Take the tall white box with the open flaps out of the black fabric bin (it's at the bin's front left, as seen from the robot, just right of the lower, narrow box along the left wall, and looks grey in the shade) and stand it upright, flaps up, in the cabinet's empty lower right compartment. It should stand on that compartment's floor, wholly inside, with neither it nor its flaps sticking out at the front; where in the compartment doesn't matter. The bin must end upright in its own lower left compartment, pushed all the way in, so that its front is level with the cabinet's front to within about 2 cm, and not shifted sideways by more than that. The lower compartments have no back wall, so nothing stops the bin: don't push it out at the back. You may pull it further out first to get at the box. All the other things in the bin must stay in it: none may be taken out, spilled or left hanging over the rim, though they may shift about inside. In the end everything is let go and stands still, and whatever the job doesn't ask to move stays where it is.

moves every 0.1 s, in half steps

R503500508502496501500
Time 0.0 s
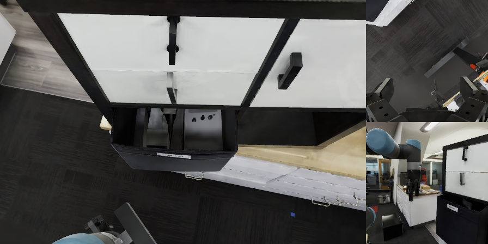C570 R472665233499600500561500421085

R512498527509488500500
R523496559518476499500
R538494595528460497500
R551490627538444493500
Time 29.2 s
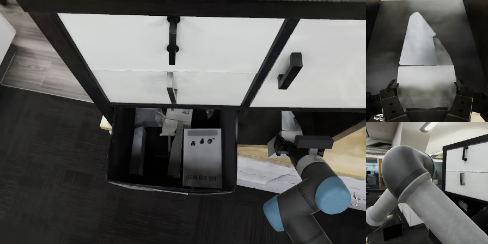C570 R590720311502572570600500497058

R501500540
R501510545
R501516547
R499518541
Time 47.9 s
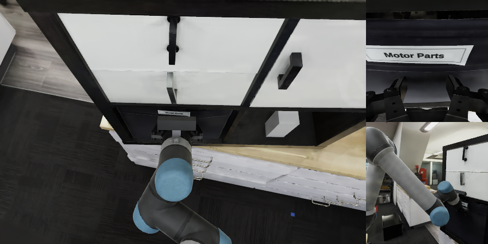C570 R501699316501572569600500497051

R500476467500500500511
R500448434500500500511
R499424402500500500522
R498408380500500500522
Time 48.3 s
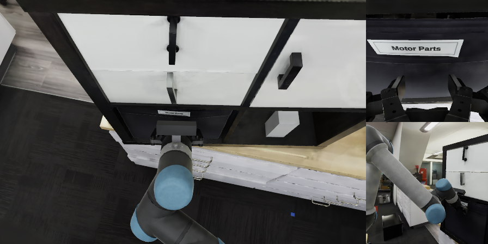C570 R501694310501572569600501498059

R499400369500500500529
R499398365502502501523
R498422395502502501518
R499448427500502500512
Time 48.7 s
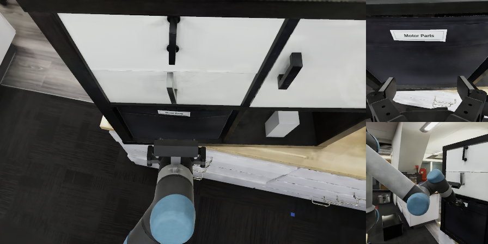C570 R501684297501572570600501497078

R499472455500500500507
R500486476
R500494487
R501498494
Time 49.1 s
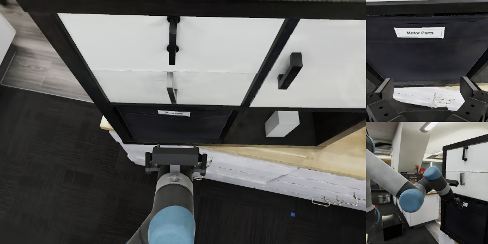C570 R500680292501572570600501497085

R500500496
hold
hold
hold
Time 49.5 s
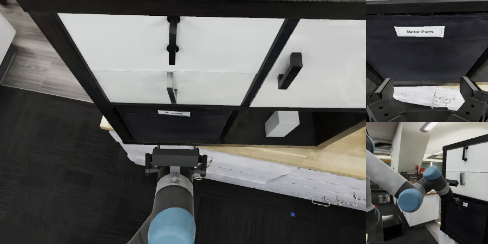C570 R500680291501572569600501497085

hold
hold
hold
hold
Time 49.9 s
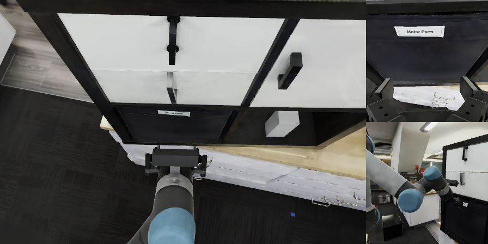C570 R500680291501572570600501497085

hold
hold
hold
hold
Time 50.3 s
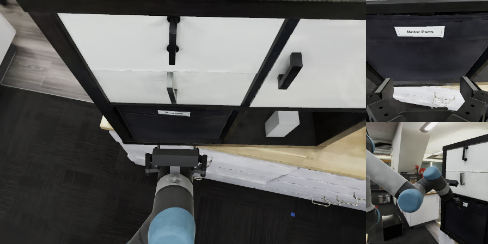C570 R500680291501572570600501497085

hold
hold
hold
hold
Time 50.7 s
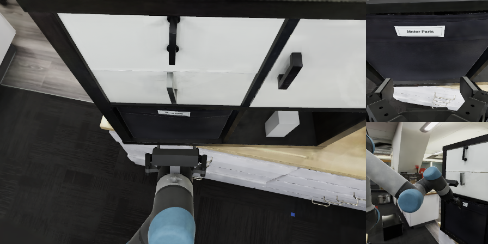C570 R500680291501572569600501497085

done
